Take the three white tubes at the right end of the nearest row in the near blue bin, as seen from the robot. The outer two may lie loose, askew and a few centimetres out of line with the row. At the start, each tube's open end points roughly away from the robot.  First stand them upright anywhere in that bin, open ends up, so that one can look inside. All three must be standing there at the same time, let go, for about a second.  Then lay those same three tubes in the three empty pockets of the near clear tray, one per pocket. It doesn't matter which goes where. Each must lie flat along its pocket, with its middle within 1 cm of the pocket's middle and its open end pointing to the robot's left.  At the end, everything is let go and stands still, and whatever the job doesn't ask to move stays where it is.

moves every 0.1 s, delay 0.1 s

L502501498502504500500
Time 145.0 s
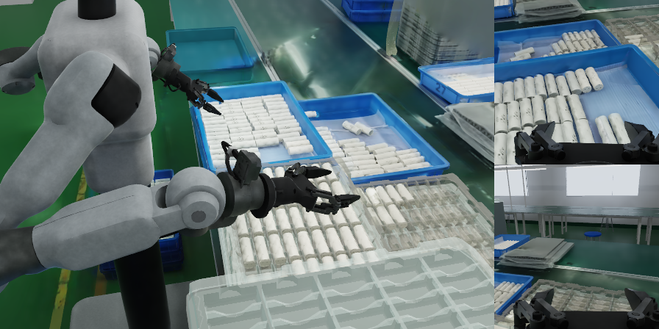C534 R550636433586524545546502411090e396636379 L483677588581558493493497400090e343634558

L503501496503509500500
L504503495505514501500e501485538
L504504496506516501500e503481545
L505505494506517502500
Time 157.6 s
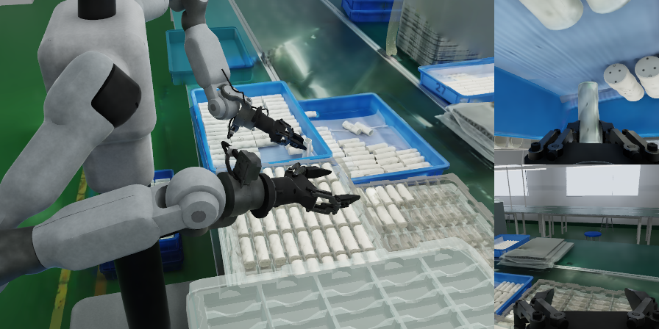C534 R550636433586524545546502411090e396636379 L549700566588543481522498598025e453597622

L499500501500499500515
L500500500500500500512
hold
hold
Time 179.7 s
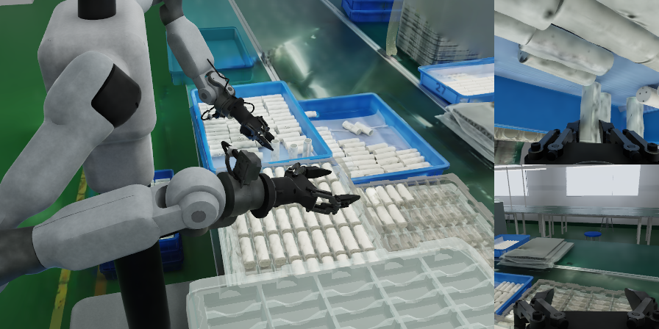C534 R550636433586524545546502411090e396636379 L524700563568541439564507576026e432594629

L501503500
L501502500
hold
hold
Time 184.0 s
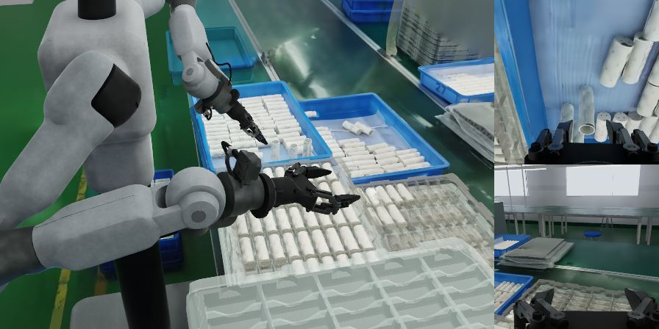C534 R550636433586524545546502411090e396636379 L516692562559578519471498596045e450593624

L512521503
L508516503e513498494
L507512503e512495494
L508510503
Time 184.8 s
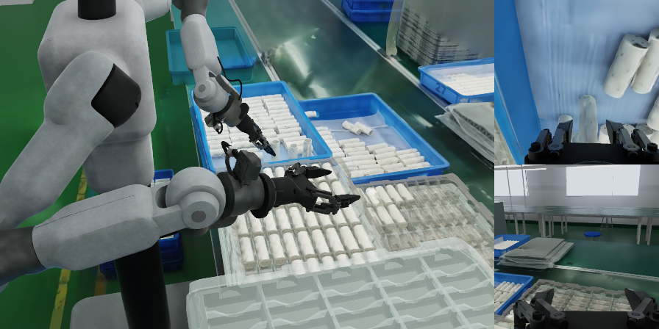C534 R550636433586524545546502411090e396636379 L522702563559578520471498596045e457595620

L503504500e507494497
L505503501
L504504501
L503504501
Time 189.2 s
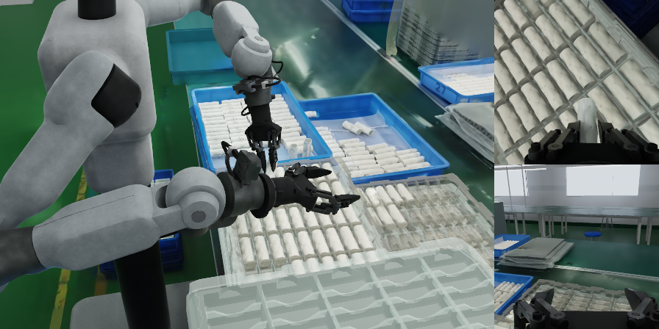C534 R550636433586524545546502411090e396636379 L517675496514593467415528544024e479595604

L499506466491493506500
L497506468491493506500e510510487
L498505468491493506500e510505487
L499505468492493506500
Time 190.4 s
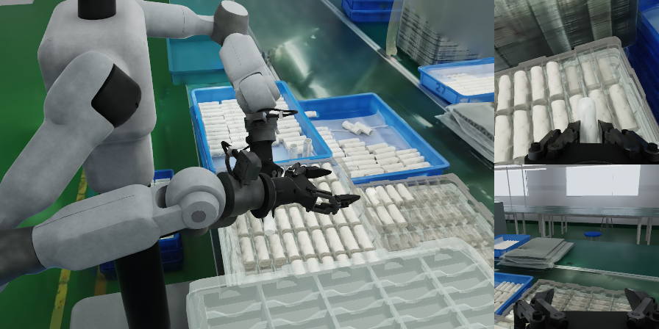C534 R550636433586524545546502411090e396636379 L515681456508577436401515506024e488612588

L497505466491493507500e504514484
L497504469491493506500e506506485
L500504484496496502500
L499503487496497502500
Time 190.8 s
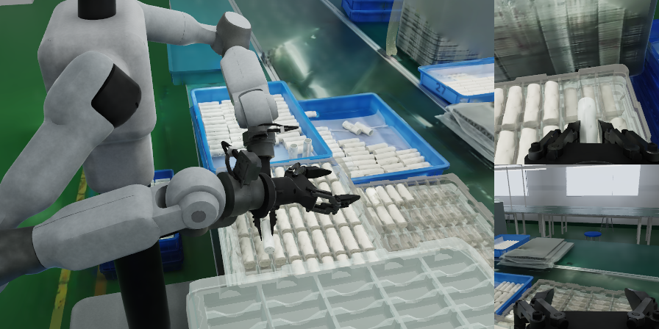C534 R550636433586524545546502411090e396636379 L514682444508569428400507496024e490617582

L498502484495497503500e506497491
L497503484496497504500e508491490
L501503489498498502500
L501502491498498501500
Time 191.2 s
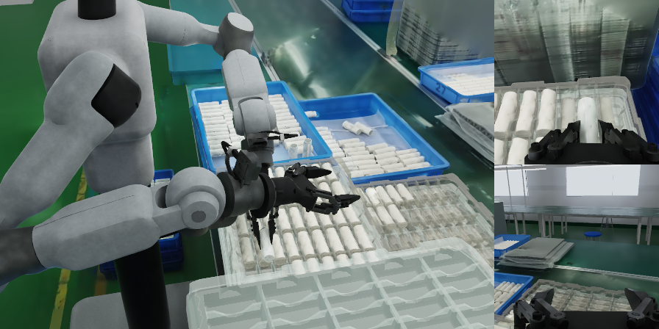C534 R550636433586524545546502411090e396636379 L513683438508566425400503491024e491616579

L499501492497498501500e507489494
L498500494e509480494
L501502498
L501501496500500501500
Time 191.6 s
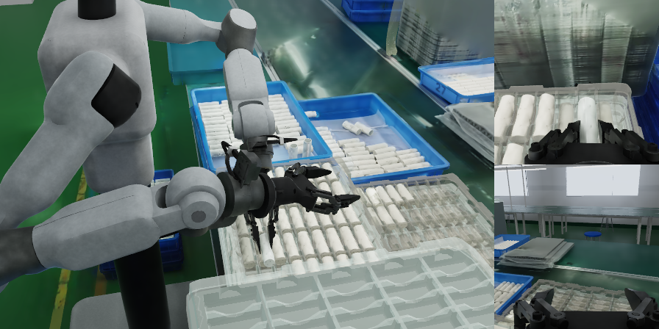C534 R550636433586524545546502411090e396636379 L513684436509563423401501489024e494613577

L500500494498499501500e507487492
L500500493e508482492
L500502497500499500500
L500500498
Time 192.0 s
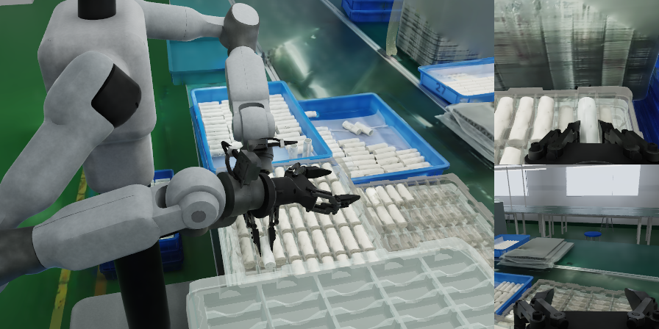C534 R550636433586524545546502411090e396636379 L513684434509562422401500488024e496609574

Le502494498
Le502494498
hold
hold
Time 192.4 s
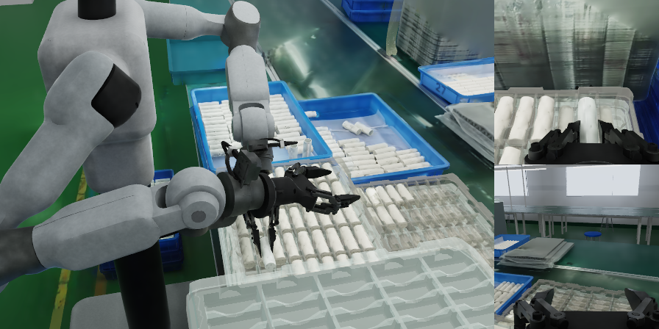C534 R550636433586524545546502411090e396636379 L513684434510562422401499487024e497607573

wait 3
L501503492
L502506485
L504509482e508497479
L505509485e507494480
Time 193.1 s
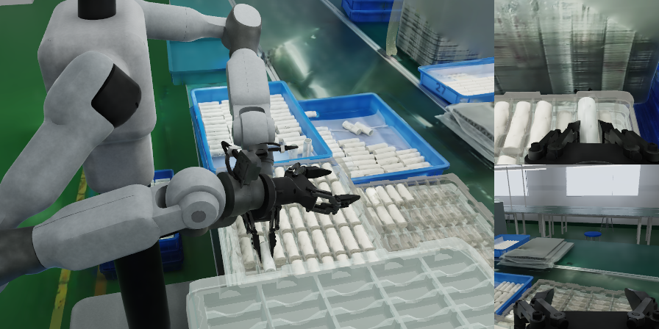C534 R550636433586524545546502411090e396636379 L513685429509562422401499487024e498608570

L506508491
L506508494
L504509495
L501509496
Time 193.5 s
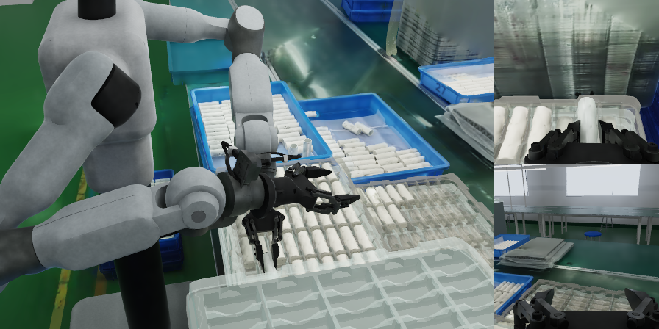C534 R550636433586524545546502411090e396636379 L515688425510562422401499487024e499607564

L501507497e503495493
L501506498e503493493
L502506500
L502506502
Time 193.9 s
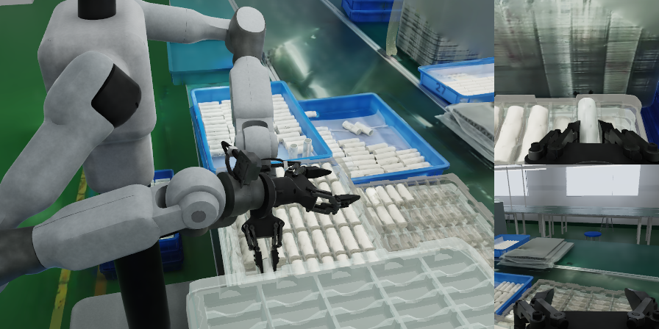C534 R550636433586524545546502411090e396636379 L515691424509562422401499487024e500607561

L501504500
L501505500
L501504500
L501503501500500500514
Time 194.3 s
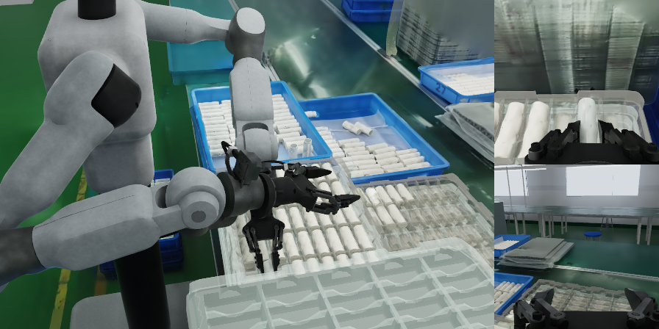C534 R550636433586524545546502411090e396636379 L515692424510562422401499487024e500608561

L500501500499500500506
hold
L500502501e501496498
L501502502e501495498
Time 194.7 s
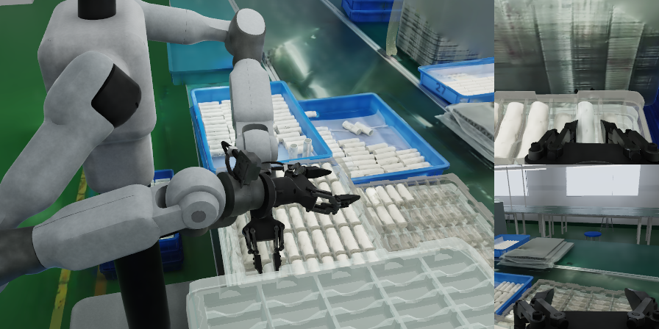C534 R550636433586524545546502411090e396636379 L515693424510561422401499487031e500608561

hold
hold
hold
hold
hold
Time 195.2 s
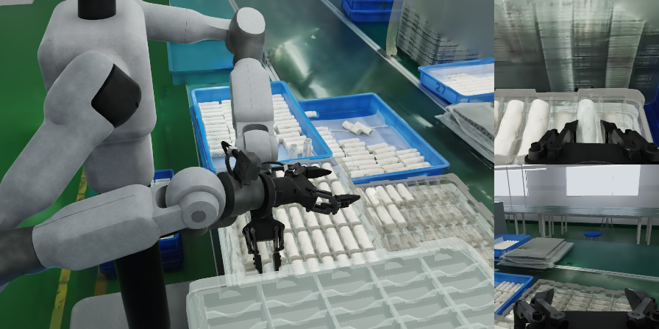C534 R550636433586524545546502411090e396636379 L515693424510561422401499487030e500607561

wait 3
L499493504
L499486508
L499481517502502499500
L498479522504504497500
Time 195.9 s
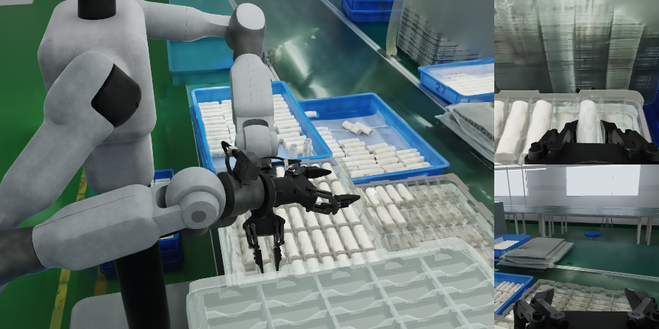C534 R550636433586524545546502411090e396636379 L515690427510562422401500487030e500604563

L500480528507506495500
L499482531508508494500
L500489522506505496500e496485515
L500493524507506496500e496488514
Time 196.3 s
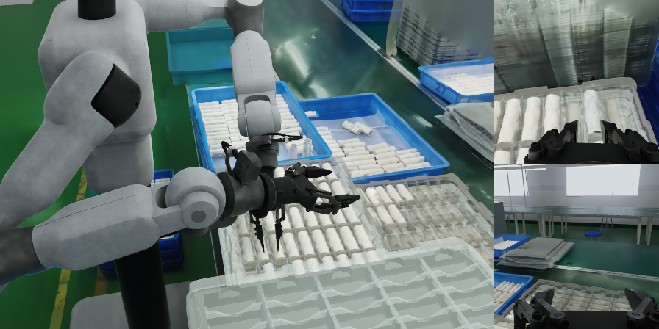C534 R550636433586524545546502411090e396636379 L516683437509569428400507495030e500592569

L499493529509509495500
L504493525507506494500
L502496527508506494515
L499498534510509494515
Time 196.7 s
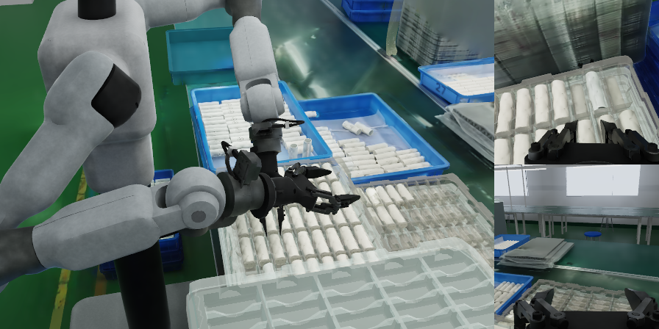C534 R550636433586524545546502411090e396636379 L517680447507576435401515506032e498584573

L503496526508507495511e495483509
L503499526508506494500e495486508
L500500531509508493500
L500500527508507495500
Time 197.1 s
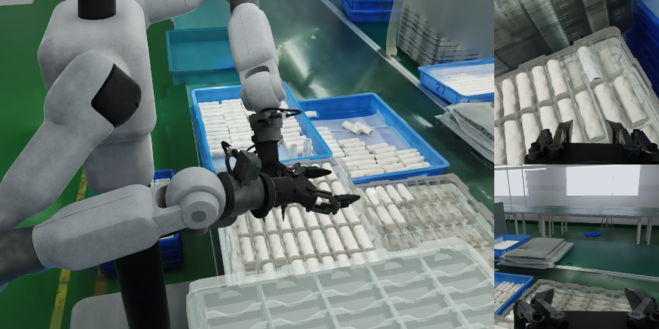C534 R550636433586524545546502411090e396636379 L518680459508583444404522519044e496576576

L501500527508507495500
L502501533510509493500
L501500526508506495500
L500500526508506495500
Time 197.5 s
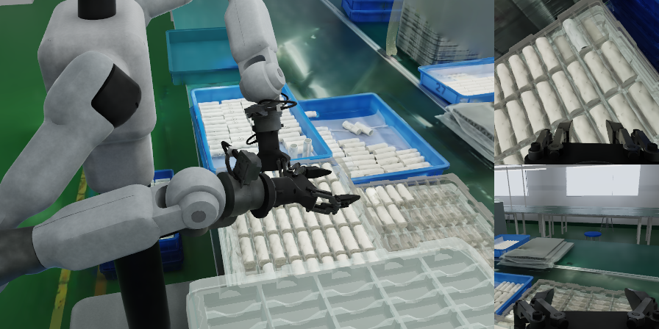C534 R550636433586524545546502411090e396636379 L520680470510588454409527532044e494567577

L501501533510509494500e492484506
L501500527507506495500e493490507
L501500526507506495500
L501501533510509494500
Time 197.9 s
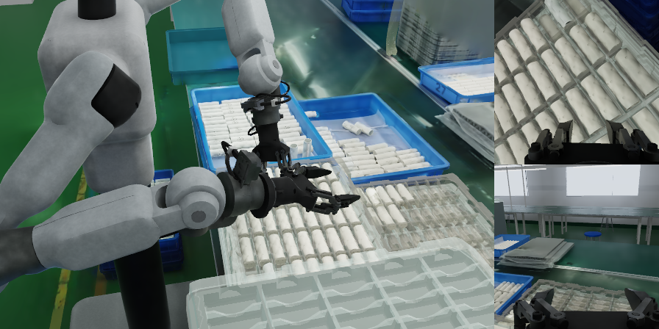C534 R550636433586524545546502411090e396636379 L521680481514592463415530544044e491561579

L501500526508506495500
L500501526508506495500e494491505
L501501533510509493500e492489506
L500500527508506495500
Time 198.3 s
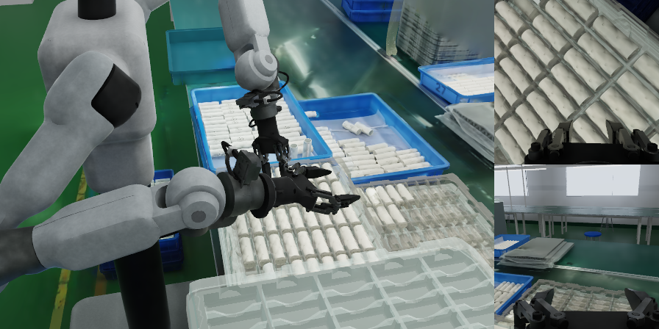C534 R550636433586524545546502411090e396636379 L522680493519594473424531557044e488555579

L499500526508506496500
L502501533510508494500
L500501526508506495500e494494505
L499501526508507495500e494496506
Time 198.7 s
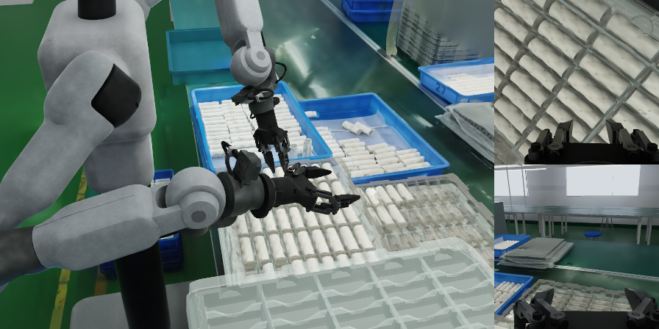C534 R550636433586524545546502411090e396636379 L524680505525595483433530568044e485549580

L500501532510509494500
L499501527508506496500
L499501526508506496500
L501501532510508493500e493494505
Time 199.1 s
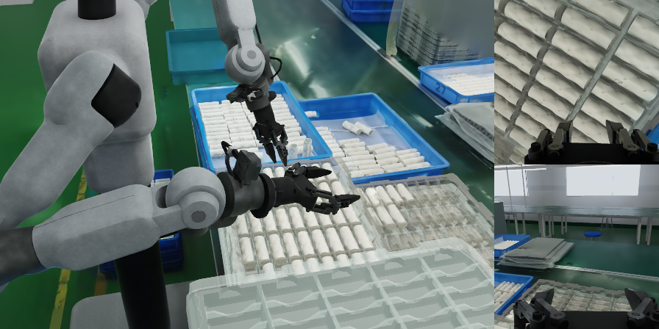C534 R550636433586524545546502411090e396636379 L525680515531595491442526577044e483546581

L499501526508506495500e495499508
L497504526507506496500
L502504532509509494500
L499504527508506496500
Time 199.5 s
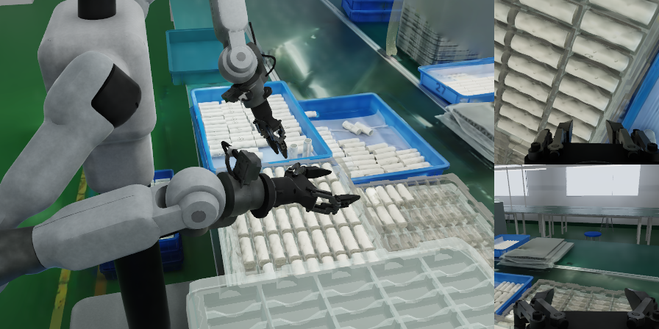C534 R550636433586524545546502411090e396636379 L526680527540592499454521586044e481544582

L499506526508506495500e500503504
L502508530510508493500e502507506
L496511527508505497500
L497511524507505497500
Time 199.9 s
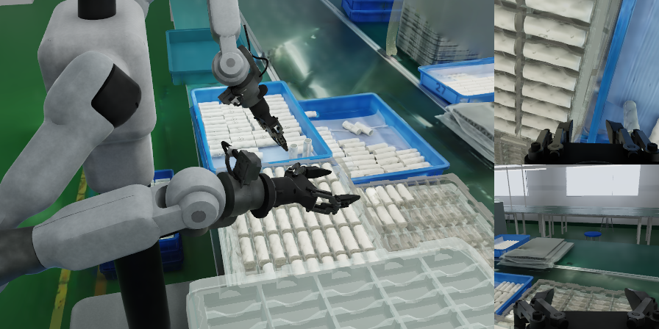C534 R550636433586524545546502411090e396636379 L528682538548588506464513592044e480544582

L500511526508507495500
L497512525508506496500e504514510
L496508515504503498500e500516518
L496508512502502499500
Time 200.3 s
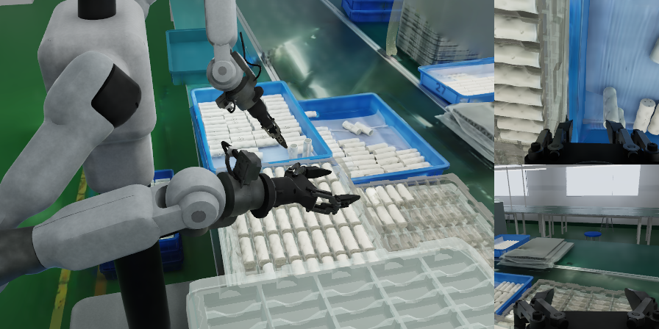C534 R550636433586524545546502411090e396636379 L529686548555583511473506596044e482546582

L498506512504503498500
L497507512504503498500e500513512
L498506509503503499500e497515519
L496506508501501500500
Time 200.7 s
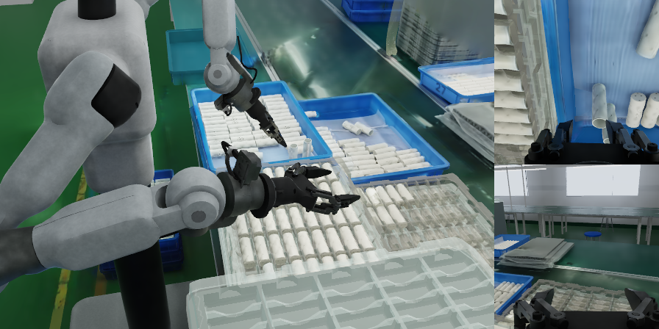C534 R550636433586524545546502411090e396636379 L529687553558581512478502597044e482550586

L499504505501501499500
L499504506502501499500e497512513
L499504505e495514517
L499504505501500499500
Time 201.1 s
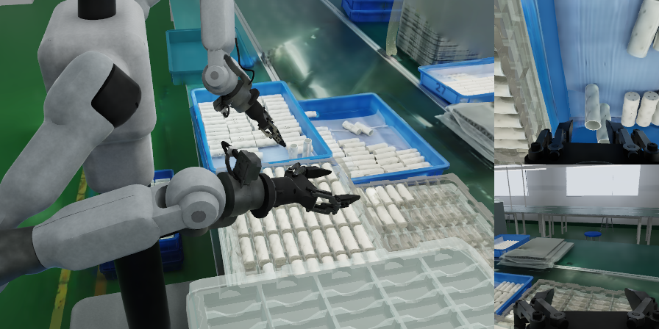C534 R550636433586524545546502411090e396636379 L529689555559579513480499598044e481553590

L500503504
L498503503e496508510
L499501501e495507511
hold
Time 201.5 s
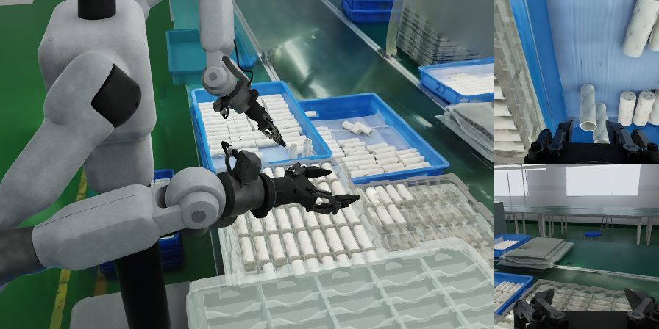C534 R550636433586524545546502411090e396636379 L529689557560579514480498598044e480556593

hold
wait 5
L503509501500503500500
L508517502500504500500
L510522505501504500500e501525512
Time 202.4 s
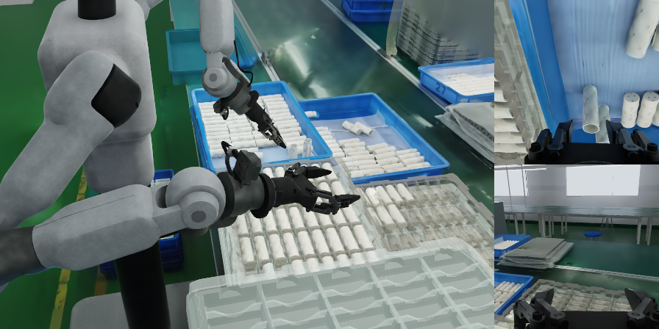C534 R550636433586524545546502411090e396636379 L530691556561579512482499598044e480558595

L512521503501504500500e498527516
L508516504
L509511502500501499500
L508511501499502499500e496516510
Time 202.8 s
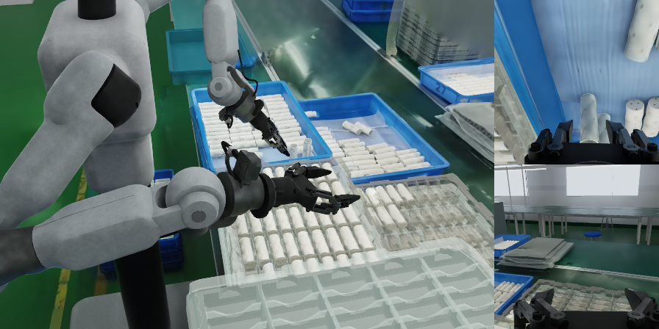C534 R550636433586524545546502411090e396636379 L533699557561579510487498599044e480567599

L506511501e494517513
L505508503500500500500
L504504500
L504504500e495509508
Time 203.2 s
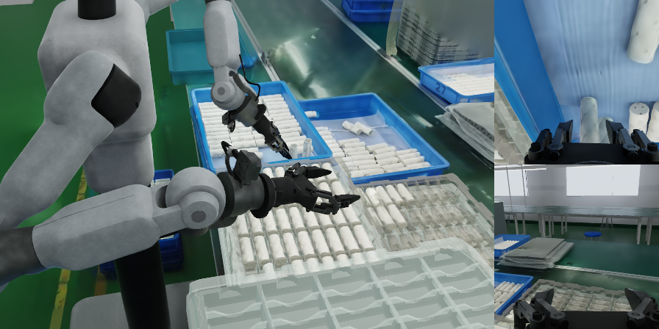C534 R550636433586524545546502411090e396636379 L535702558561578508488498599044e479572602

L504504499e494512510
L504505502
L505504501
L504503500
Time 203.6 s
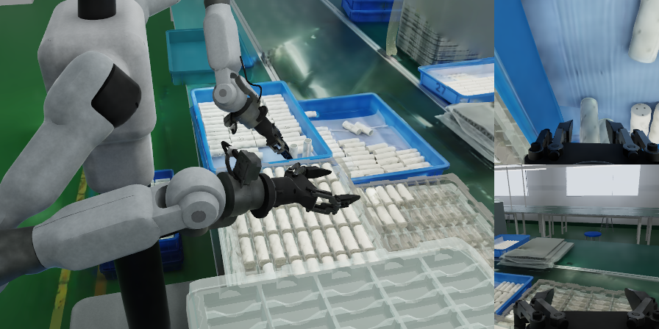C534 R550636433586524545546502411090e396636379 L537704558561578508489498599044e478575604

L503503499e495508507
L502502499500501500473e495508507
L500501501500500500473
L501499500500500500481
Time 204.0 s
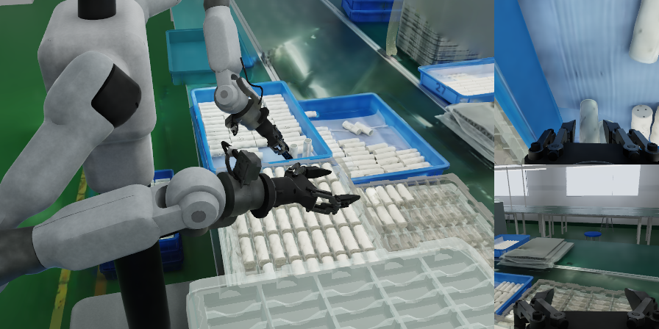C534 R550636433586524545546502411090e396636379 L537705558561579508489498599031e476578606

L501500500500500500493
L501499500500500500493
L501499500500500500493
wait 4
L500489499498499501490
L499477499497497502490
L498462497495495503490
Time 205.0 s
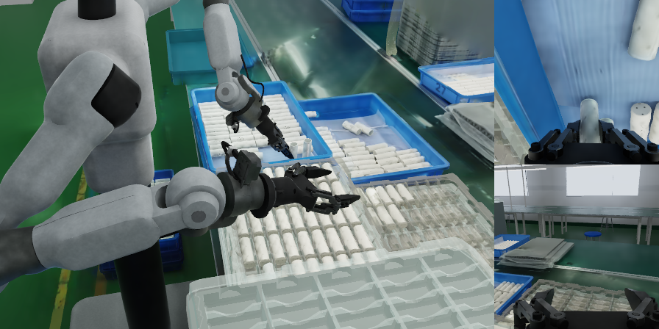C534 R550636433586524545546502411090e396636379 L538703558560580508488499599025e474575607

L495455495493494505490
L496447494492493505490
L495444493491493505490
L495449488491493505490
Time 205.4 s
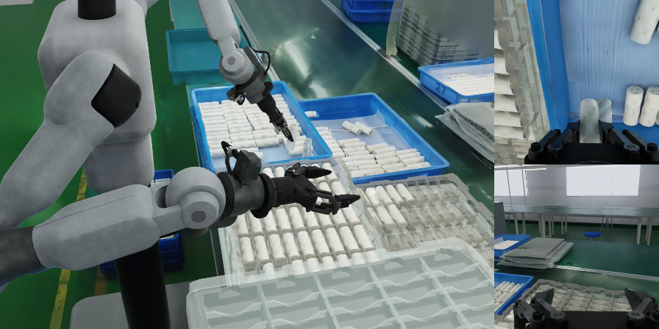C534 R550636433586524545546502411090e396636379 L535685557552585505478508597025e464565612

L495457484491492506490
L495473474490491507490
L497484468489490507490
L498496465490491508490
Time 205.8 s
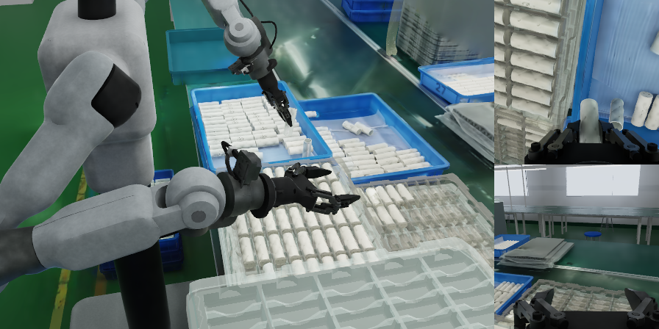C534 R550636433586524545546502411090e396636379 L533670549543590498464519591025e457559614

L498503465491492507490
L498505472493494505490
L497506472493493506490
L497506468491491507490
